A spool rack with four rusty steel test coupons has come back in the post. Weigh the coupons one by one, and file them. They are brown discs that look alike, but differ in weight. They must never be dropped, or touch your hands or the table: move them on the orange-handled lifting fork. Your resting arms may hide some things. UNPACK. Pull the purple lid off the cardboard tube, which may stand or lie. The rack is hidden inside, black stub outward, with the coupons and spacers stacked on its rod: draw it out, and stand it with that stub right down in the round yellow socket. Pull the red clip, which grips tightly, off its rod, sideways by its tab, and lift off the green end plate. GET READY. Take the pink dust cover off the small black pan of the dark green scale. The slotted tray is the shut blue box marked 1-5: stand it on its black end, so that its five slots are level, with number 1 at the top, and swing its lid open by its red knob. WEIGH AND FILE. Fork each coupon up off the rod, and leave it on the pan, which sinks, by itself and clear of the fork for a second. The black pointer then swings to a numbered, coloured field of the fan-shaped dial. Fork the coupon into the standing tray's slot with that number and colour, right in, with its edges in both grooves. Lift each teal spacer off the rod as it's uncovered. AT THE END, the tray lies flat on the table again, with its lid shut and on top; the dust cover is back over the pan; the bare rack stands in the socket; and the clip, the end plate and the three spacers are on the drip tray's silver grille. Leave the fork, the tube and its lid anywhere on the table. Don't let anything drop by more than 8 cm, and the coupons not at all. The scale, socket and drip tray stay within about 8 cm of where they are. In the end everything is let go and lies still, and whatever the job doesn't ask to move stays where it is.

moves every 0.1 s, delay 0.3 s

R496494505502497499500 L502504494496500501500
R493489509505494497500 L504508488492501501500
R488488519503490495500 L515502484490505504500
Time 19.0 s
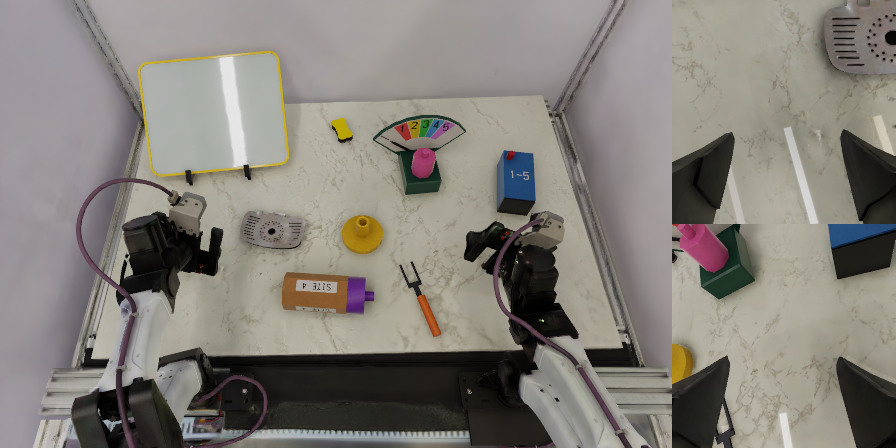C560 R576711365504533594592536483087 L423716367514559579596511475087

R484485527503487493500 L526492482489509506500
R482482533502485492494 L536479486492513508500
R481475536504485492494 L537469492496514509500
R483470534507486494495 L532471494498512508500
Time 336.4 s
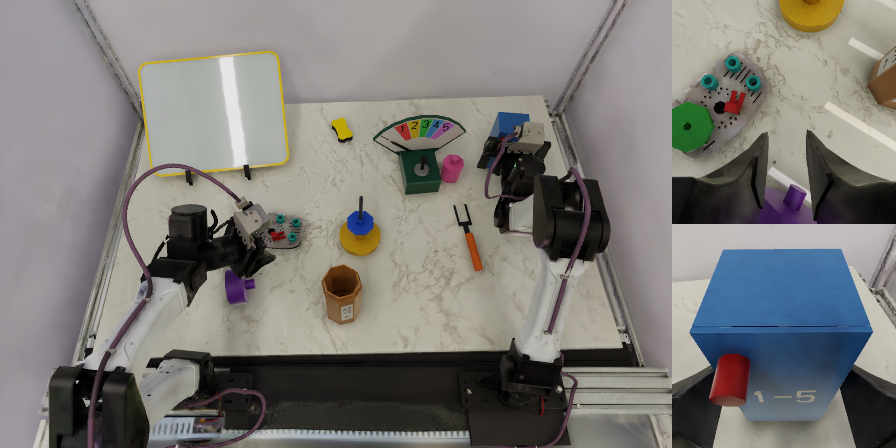C560 R600722437514505599599500486086 L462712360571550549556501417029

R501503505499500500500
R501499503501500500500
hold
hold
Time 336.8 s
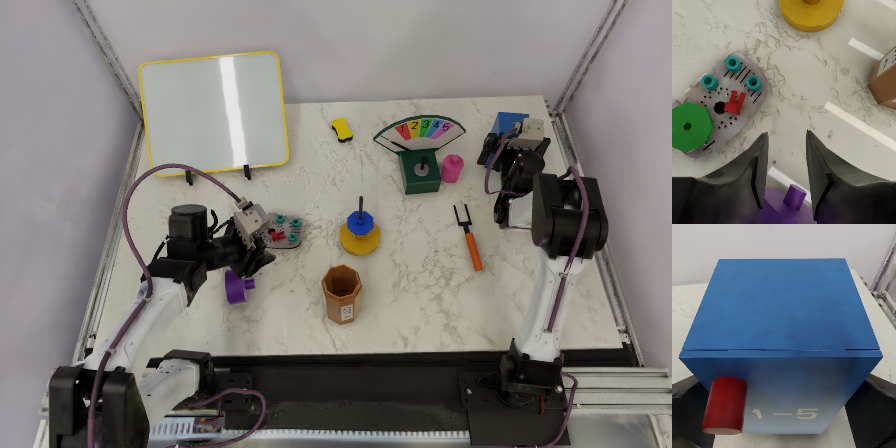C560 R600721440514504599599500486086 L462712360571550549556501417029

hold
hold
hold
hold
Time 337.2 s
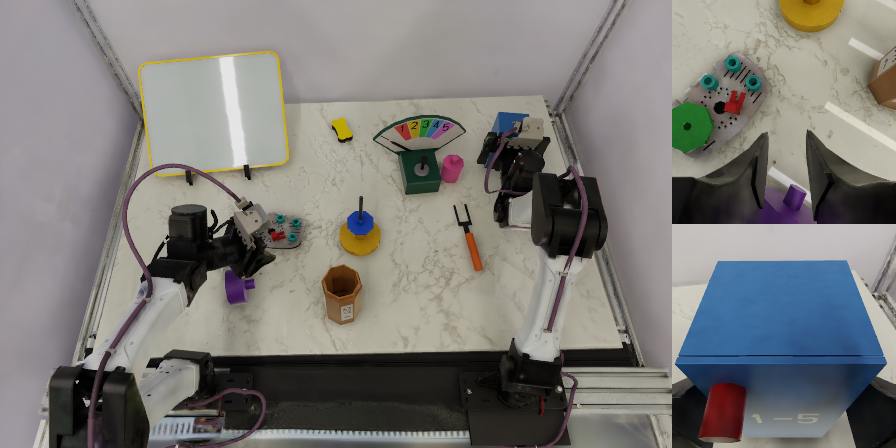C560 R600722440514504599599500486086 L462712360571550549556501417029

hold
hold
hold
R499501500499500500460
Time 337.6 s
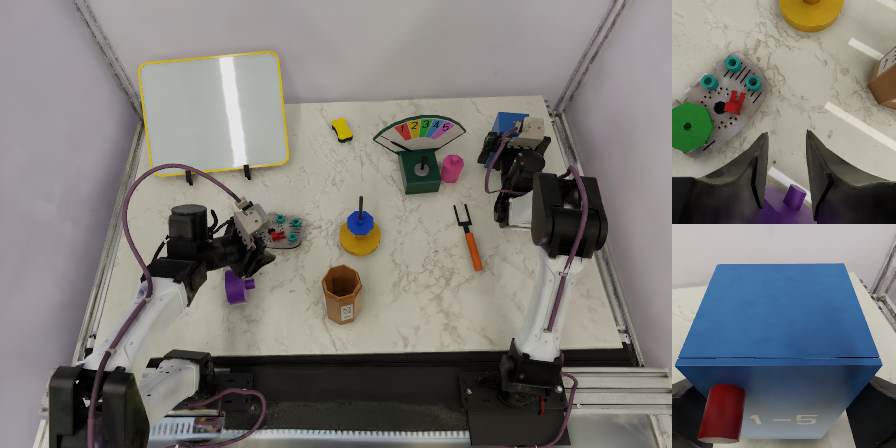C560 R600721440514504599599500486086 L462712360571550549556501417029

R500501500499500500460
R500501500499500500460
R500501500499500500460
R500501500499500500460
R500501500499500500460
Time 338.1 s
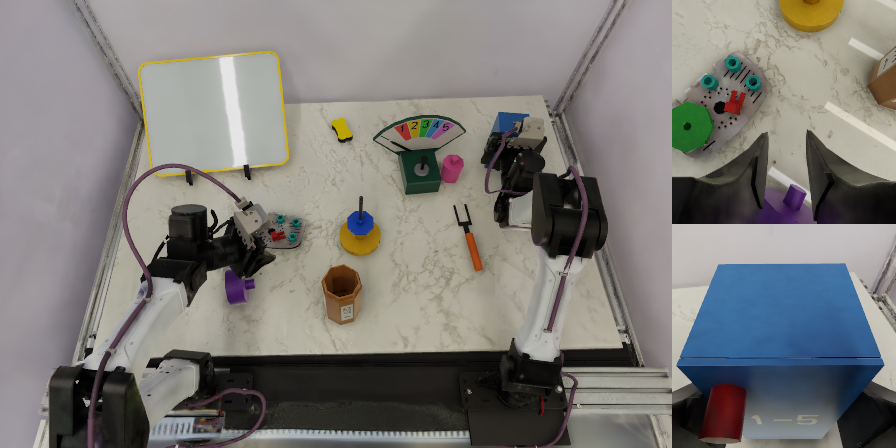C560 R600721440514504599599500486070 L462712360571550549556501417029

R500502499498500501490
R499502498496500501490
R499498497494500501490
R499494496492500501490
R497493485485500502490
R496493474479500503490
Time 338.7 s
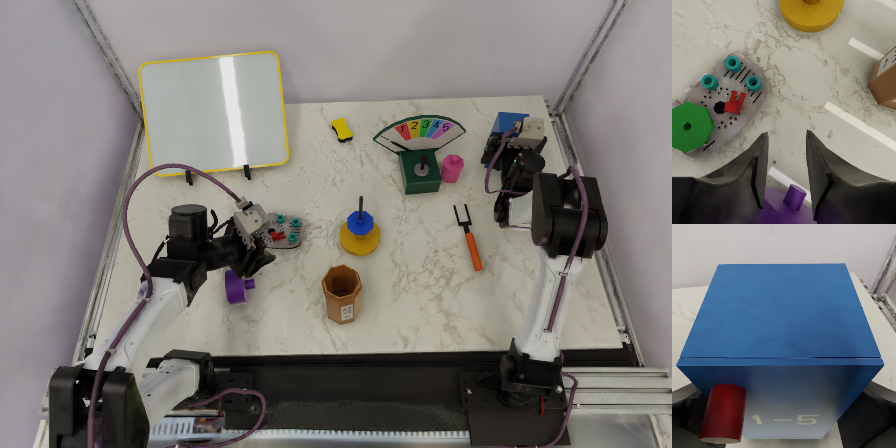C560 R600721440514504599599500486070 L462712360571550549556501417029

R494493460475500503490
R493494450473500504490
R495495460481501503490
R495494461481501503490
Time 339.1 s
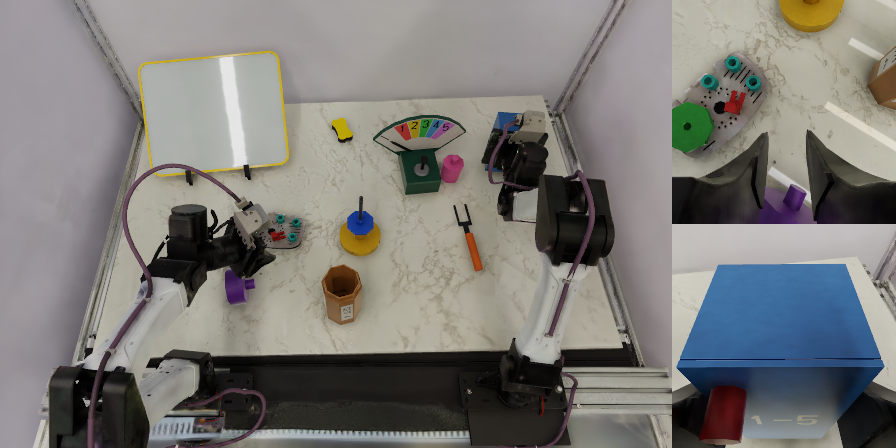C560 R600721437513518598599500487070 L462712360571550549556501417029

R496492460481501503490
R495490455478501503490
R494490452476501503490
R495489456477501503490
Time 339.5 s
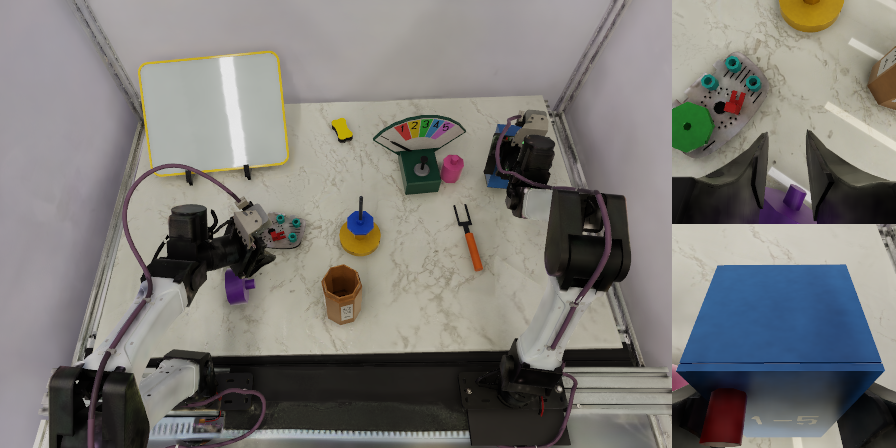C560 R598721426512540591599500487070 L462712360571550549556501417029

R495487461477501503490
R496485465478501503490
R497483467479501503490
R497482469480501503490
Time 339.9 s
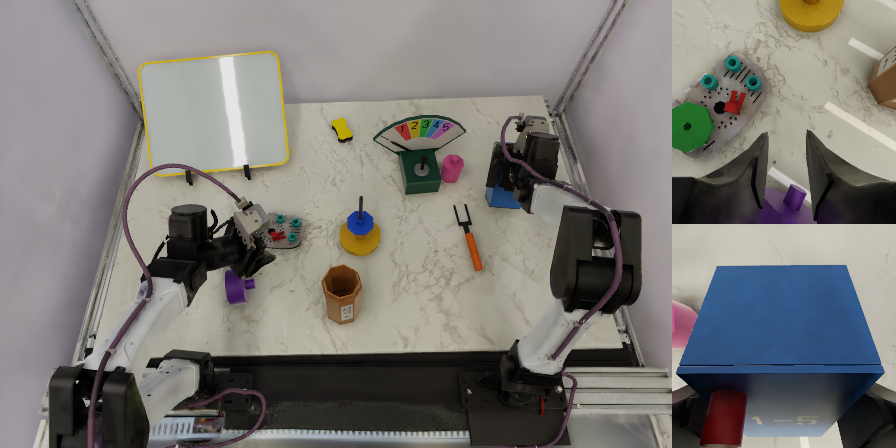C560 R596722413510562578599500488070 L462712360571550549556501417029

R497481472480501503490
R498483476480501503490
R498489478479502503490
R498500478476502503490
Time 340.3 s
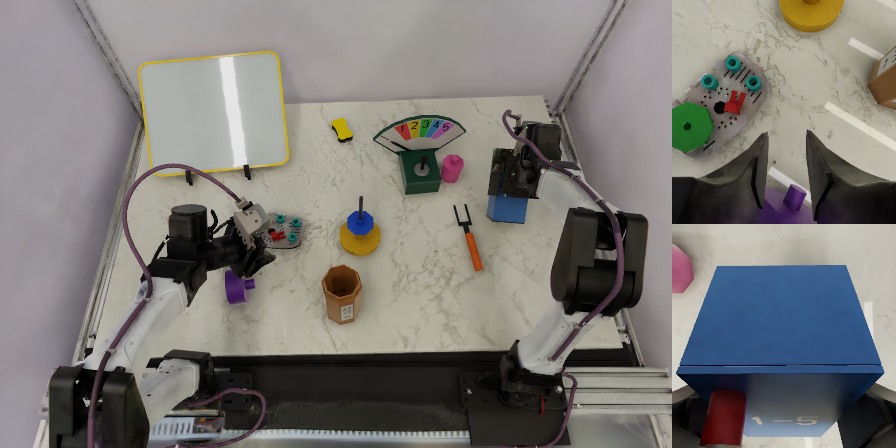C560 R595722402507582556599500489070 L462712360571550549556501417029

R498507474473502503490
R498507474472502503490
R497505475473502503490
R497503477473502503490
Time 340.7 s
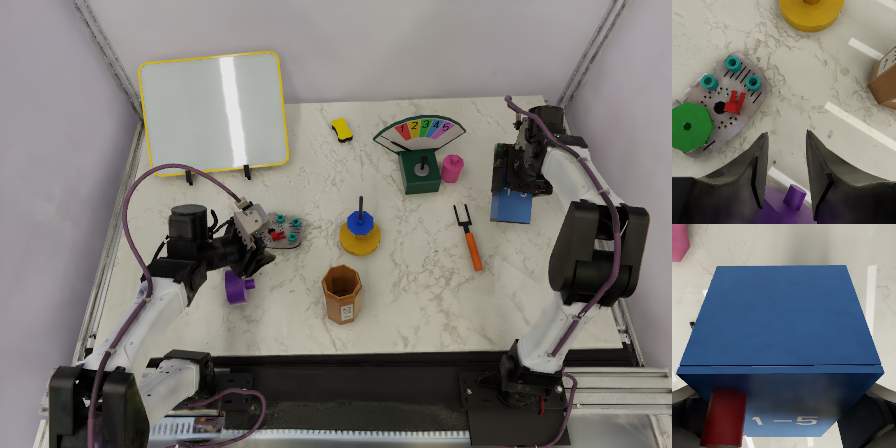C560 R594721398504592538599500489070 L462712360571550549556501417029

R497503478473502503490
R498505486476502503490
R499508492479502502490
R499510494485502501490
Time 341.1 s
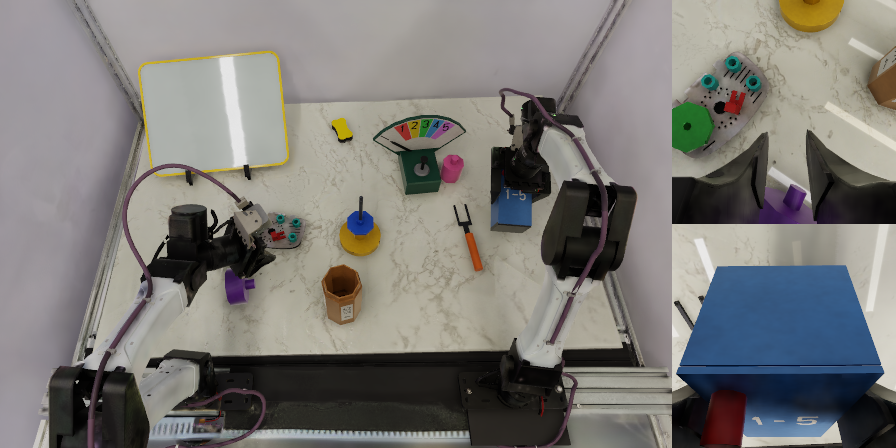C560 R594724396502598519599500489070 L462712360571550549556501417029

R499511494490502501490
R498507491493502500490
R499505491495502500490
R499504492496502500490
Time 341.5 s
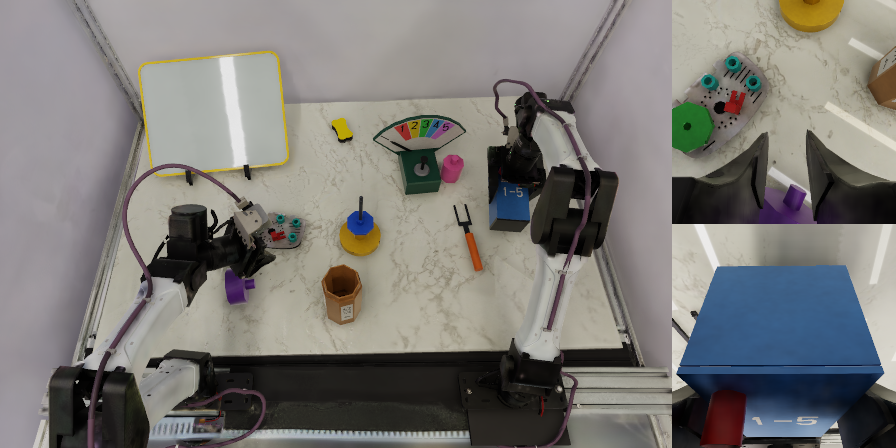C560 R595729399500600505599501489070 L462712360571550549556501417029

R499505492497502500490
R499504491497502500490
R499505489496502500490
R498507485494502500490
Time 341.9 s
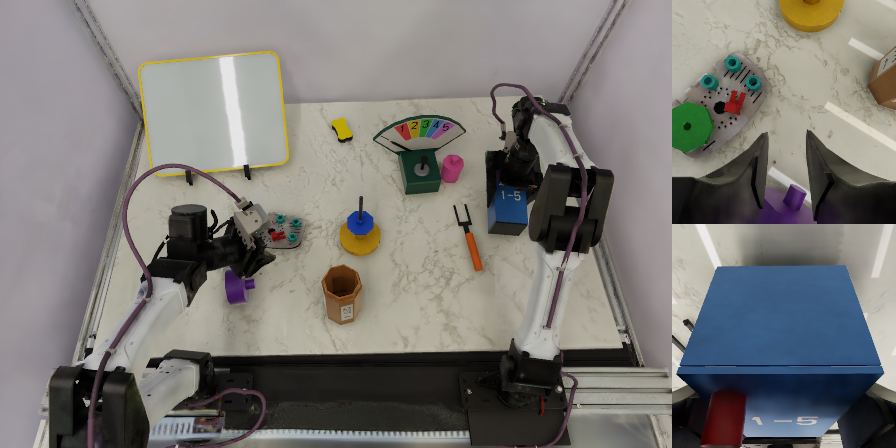C560 R595732399499600502599501489070 L462712360571550549556501417029

R498509483493502500490
R498509482492502500490
R498507483493502500490
R498506484493502500490
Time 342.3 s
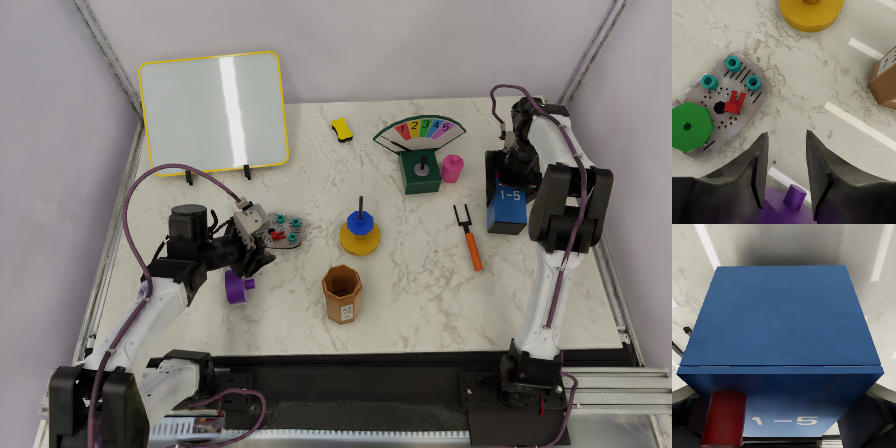C560 R595733400499600503599501489070 L462712360571550549556501417029

R498506484493502500490
R498506484493502500490
R498506484493502500490
R498506485493502500490
R498505487494502500490
R498504488495501500490
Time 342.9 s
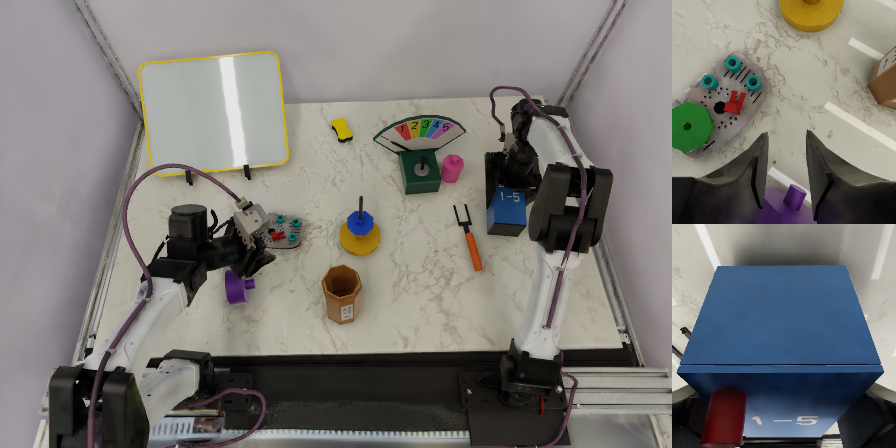C560 R595734399499600502599501489070 L462712360571550549556501417029

R498504489495501500490
R498502492497500500490
R499500496
R499500496
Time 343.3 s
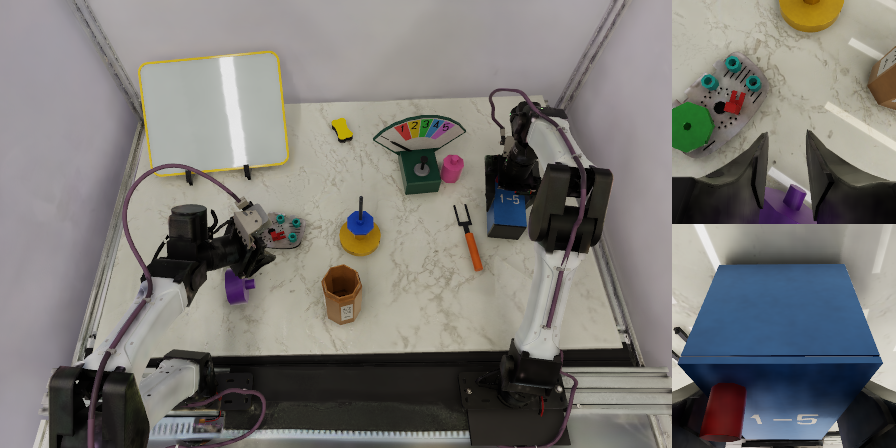C560 R595735397500600499599500488070 L462712360571550549556501417029

R500500496
R500500496
R500500496498500501518
R499500496498500501518
R499500496498500501517
hold
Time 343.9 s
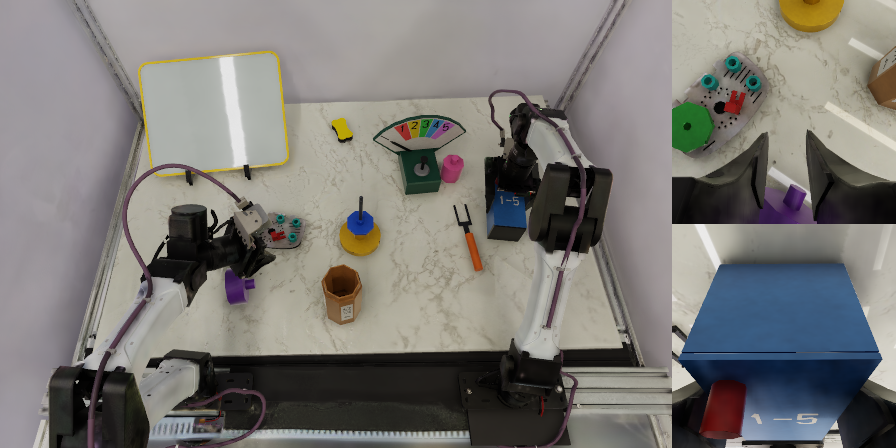C560 R595735397500600499599500487070 L462712360571550549556501417029

R501499507503500500500
R501499509504500500500
R501499508504500500500
R501497509504500499500
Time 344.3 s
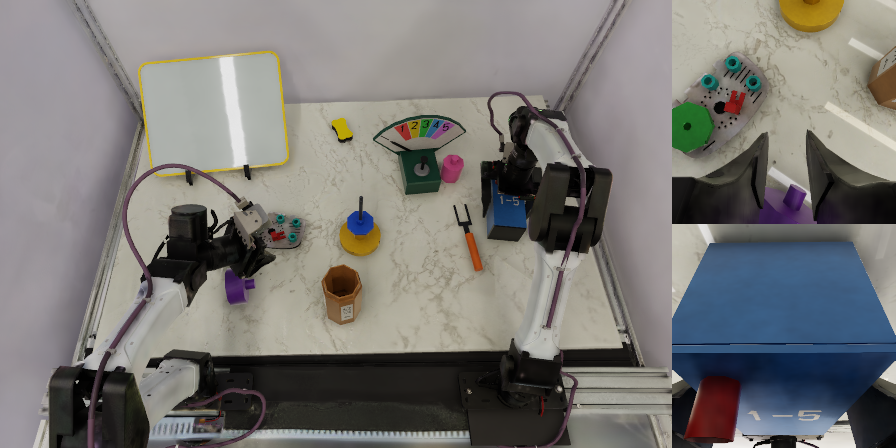C560 R594735394499600494599500487087 L462712360571550549556501417029

R501494509505500499500
R501487507505500499500
R501481506506500499500
R500472503505500499500
R500463500504500499500
R501454511510500499500
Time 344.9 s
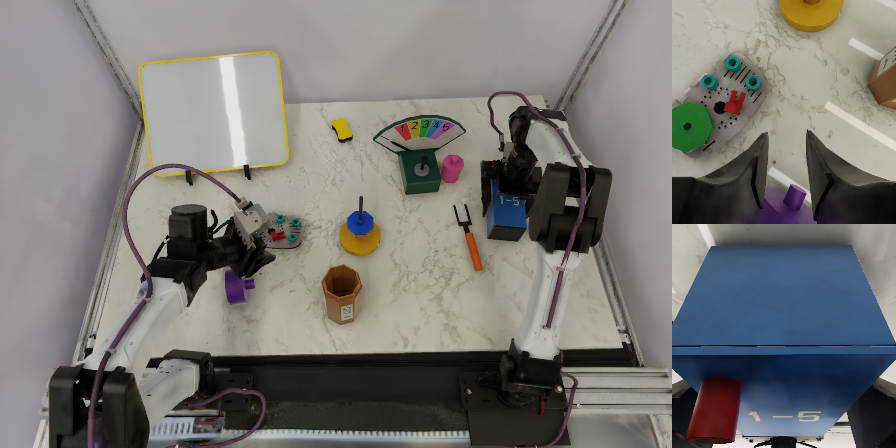C560 R594736394499600494599500487087 L462712360571550549556501417029

R503446523515500498500
R500441529523500497500
R496439529528501497500
R488443530531501497488
R482448535534500496488
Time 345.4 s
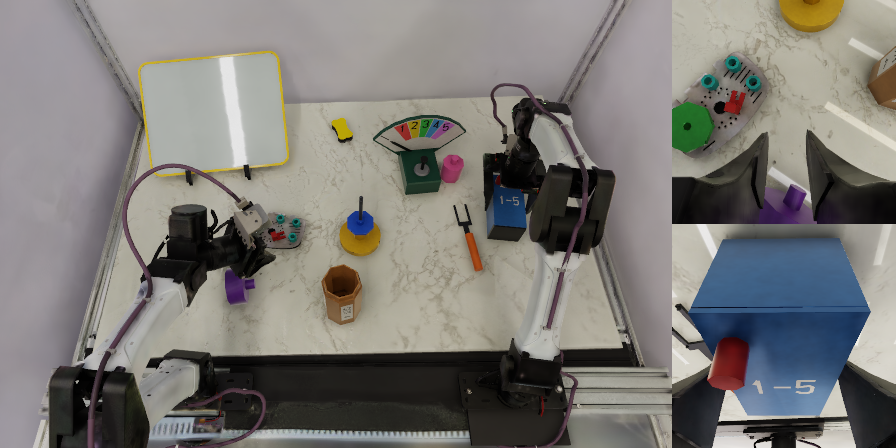C560 R595729397500600499599500487087 L462712360571550549556501417029

R474459543535499496481
R470468546535498496489
R470473549535499496482
R472472550536500496489
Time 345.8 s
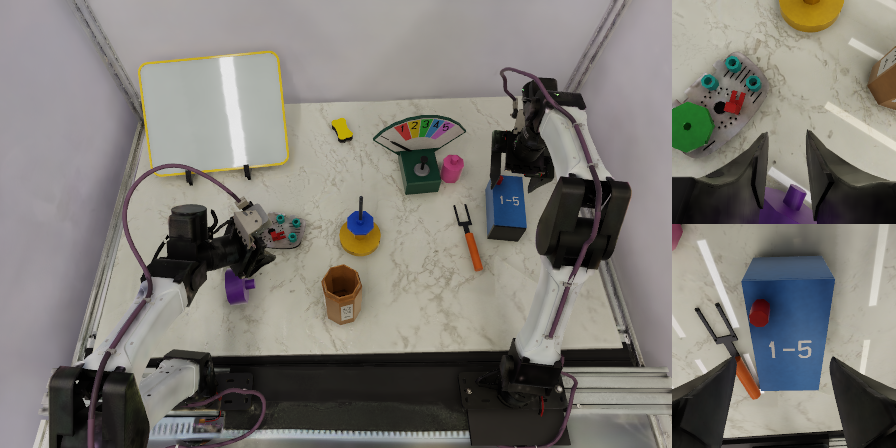C560 R593715402503597523599501486074 L462712360571550549556501417029

R473469552538500496481
R473466553539500496488
R473464552540500496490
R472463553541501496500
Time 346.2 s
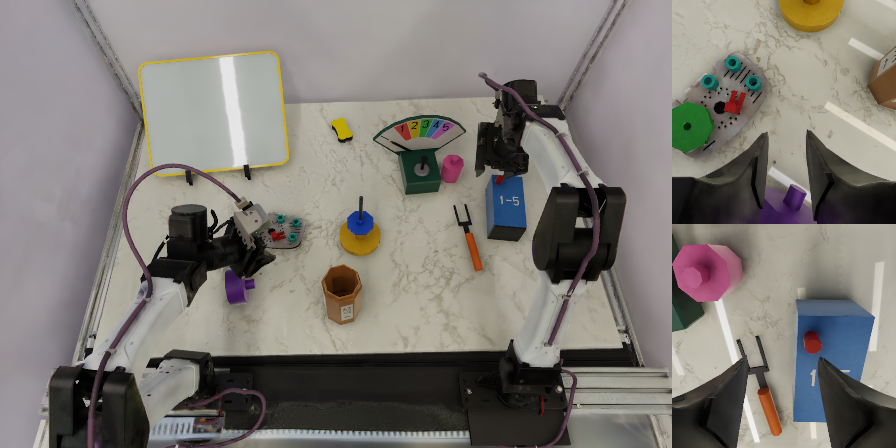C560 R582715412504588547599501490053 L462712360571550549556501417029

R473468547538501497500
R475470541534501498500
R481469534529501499500
R488472525523501499500
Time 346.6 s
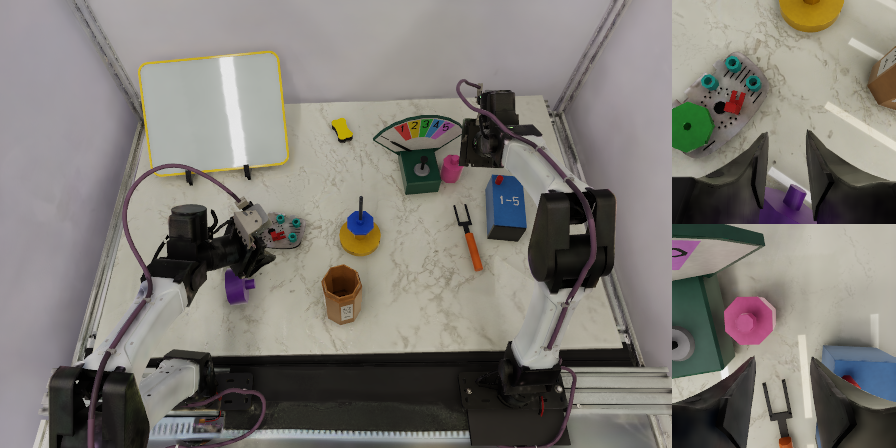C560 R575715420505576565600500492043 L462712360571550549556501417029

R493477518517501499500
R495483512512501499500
R495485509509501499500
R495487507508500499500
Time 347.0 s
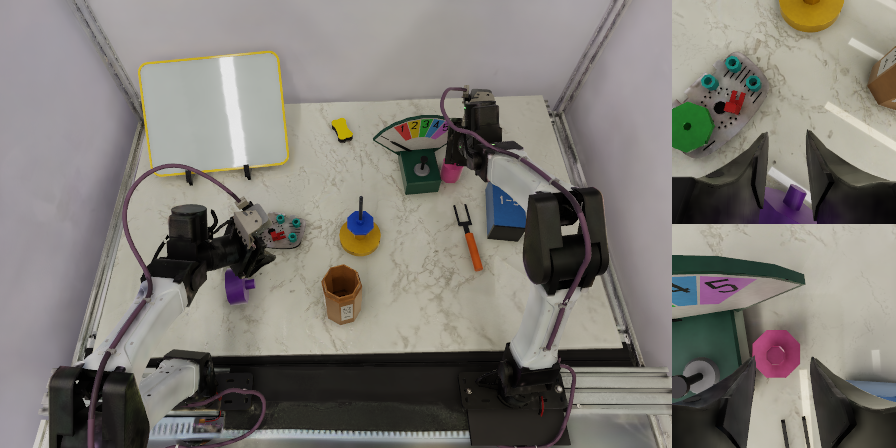C560 R569716426505564577600500494043 L462712360571550549556501417029

R494490506507500499500
R495494504506500499500
R495494505506500499500
R495492506506500499500
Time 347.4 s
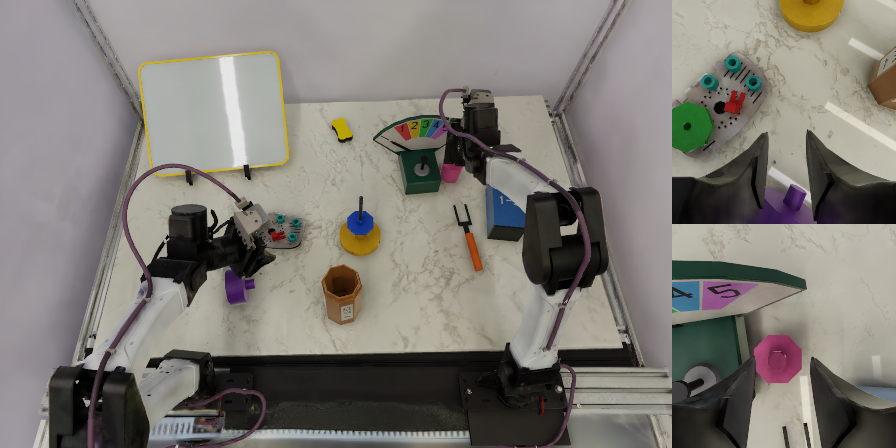C560 R569716426505562578600500493043 L462712360571550549556501417029

R495490507506500499500
R495488508507500499500
R495488508507500499500
R496489507507500499500
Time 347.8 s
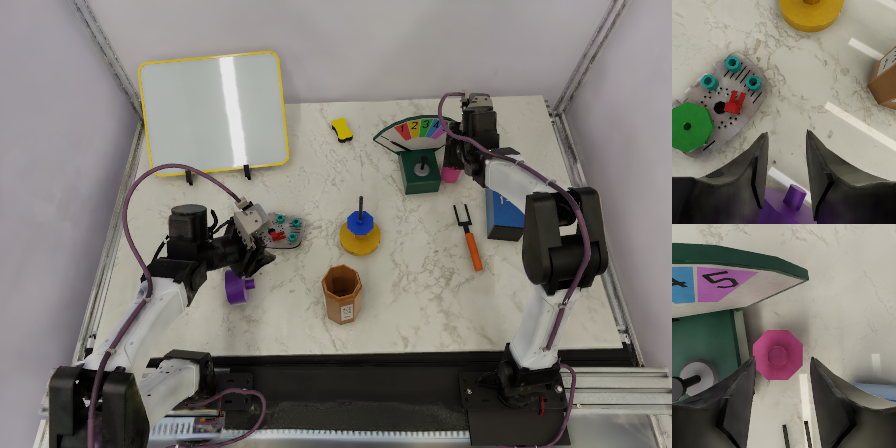C560 R569718426505563578600500493043 L462712360571550549556501417029

R496489507506500499500
R496490506506500499500
R498490506505500500500
R500492504503501500500
R501495502
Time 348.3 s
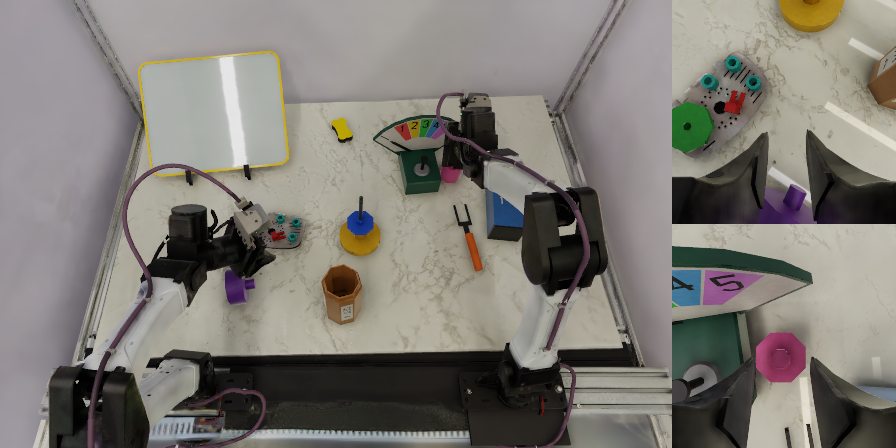C560 R568717426505561579600500494043 L462712360571550549556501417029

R501497500
R501497500
R500497500
R500497500
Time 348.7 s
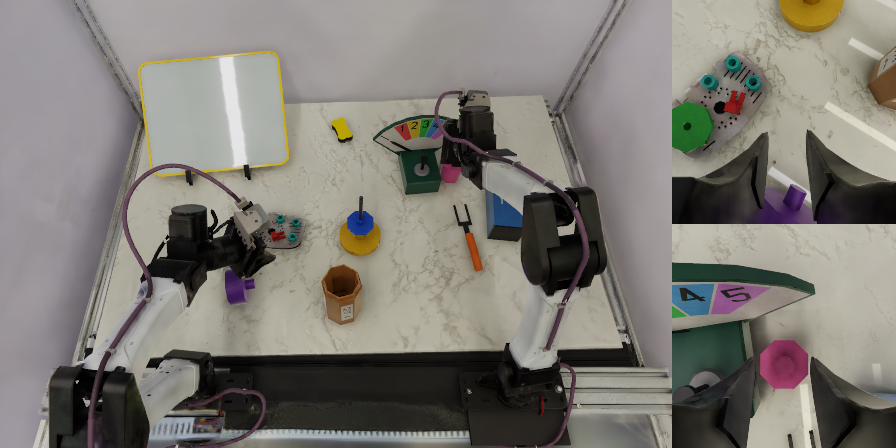C560 R567716428506558581600500493043 L462712360571550549556501417029

R500497500
R500497500
R500497500
R500497500
R500497500
R500497500
R500496501
R500496501
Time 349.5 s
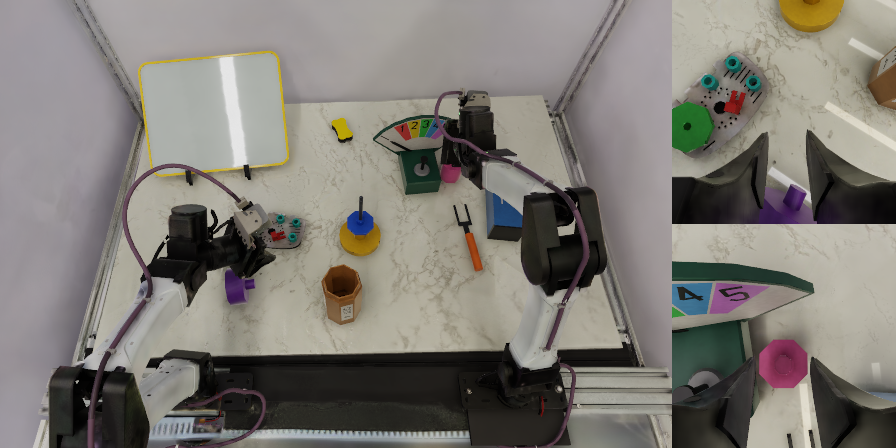C560 R568716427506559581600499493043 L462712360571550549556501417029

R500495502
R500495502
R500496502
R500497501
hold
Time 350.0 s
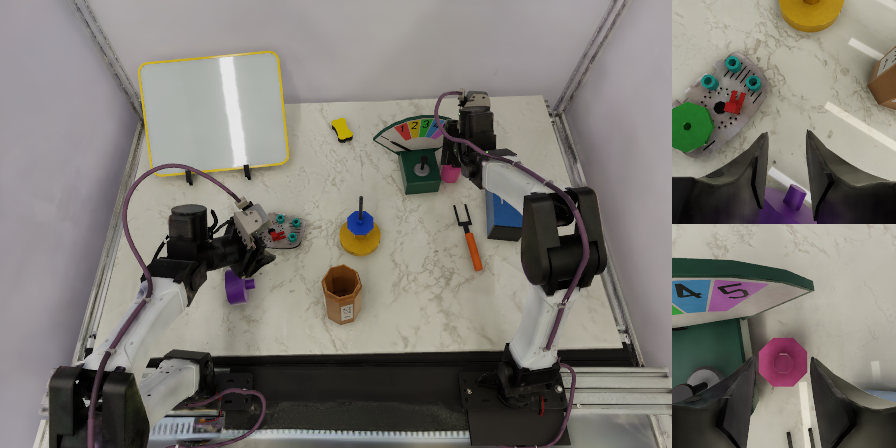C560 R568716427506559580600499493043 L462712360571550549556501417029

hold
hold
hold
R499498504504500501500
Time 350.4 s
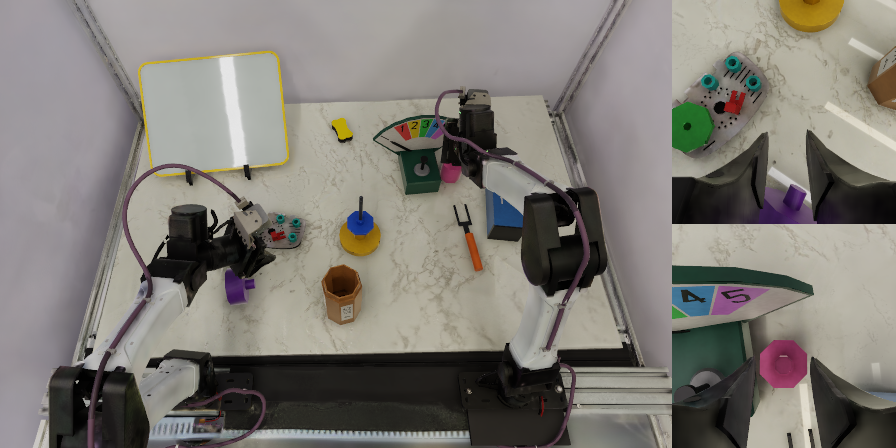C560 R568715427506559581600500493043 L462712360571550549556501417029

R499495509507500501500
R499502509507500501500
R499510507505500501500
R500516503
R500524498499500500500
R501530495496500499500
R501533494495500499500
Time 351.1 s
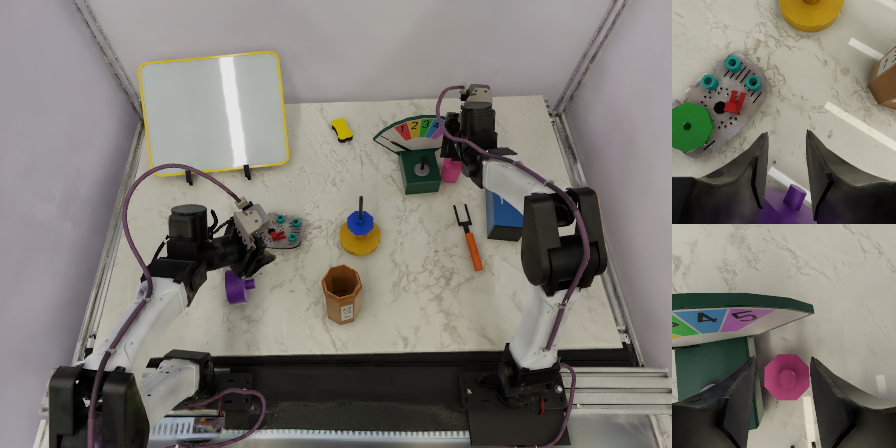C560 R567712431505552585600502493043 L462712360571550549556501417029

R501535493494500499500
R501536493494500499500
R501537491493500499500
R502538490492500499500
